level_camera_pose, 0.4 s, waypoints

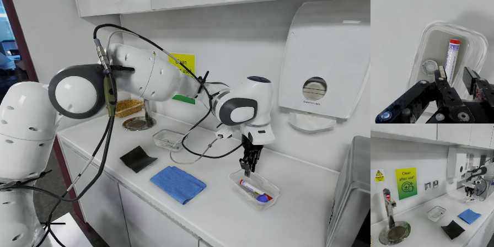R 224 483 604, 4 100 4, 67 -6 74, 30. Camera 574, -1 43 90, 100 2 0
R556621401504600504567494574030

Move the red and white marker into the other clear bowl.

R556638405513599511575483564030
